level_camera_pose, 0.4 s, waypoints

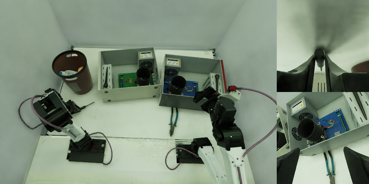R 326 708 360, 16 38 91, 84 43 -33, 88. L -383 977 406, 12 99 9, -52 -1 85, 17. Camera 990, 0 88 48, 100 0 0
R582677340516538591584543467088 L404744351512599509448499585017

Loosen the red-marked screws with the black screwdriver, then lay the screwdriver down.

L404738351512599509448499585000
